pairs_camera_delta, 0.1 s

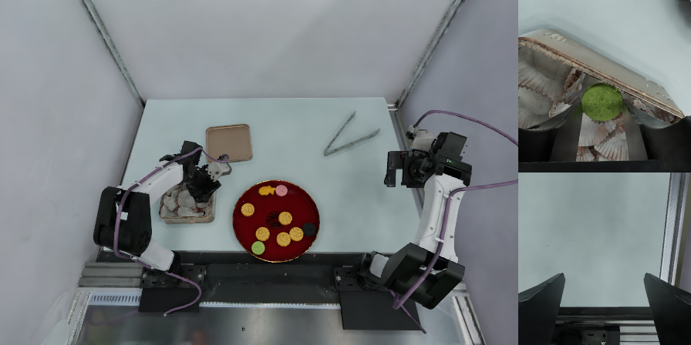R 430 23 855, 2 -7 100, 100 0 -2, 85. L -197 79 1013, 32 32 89, 52 73 -44, 42. Camera 959, -2 -51 -86

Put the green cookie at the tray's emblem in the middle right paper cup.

R: position x=+0 y=+0 z=+0 rotation rx=+0.0 ry=+0.0 rz=+0.0 | L: position x=-1 y=-2 z=-1 rotation rx=+0.0 ry=-0.2 rz=-0.3 grip=+17
